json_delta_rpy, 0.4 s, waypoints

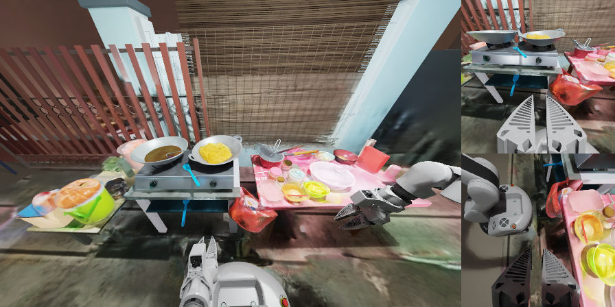R 335 -463 46, 9 30 -95, 99 -12 5, 28. L 287 127 30, 81 3 -58, 4 -100 0, 28. Base. Head 0 36. Camera 54 23 640, 82 -1 -58, -2 -100 -2

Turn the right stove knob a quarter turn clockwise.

{"right": {"position": {"x": 0.0, "y": -0.1, "z": 0.0}}, "left": {"position": {"x": -0.1, "y": 0.0, "z": -0.1}}, "base": {"forward": 19.4, "left": 3.8, "turn_left": -0.3}}
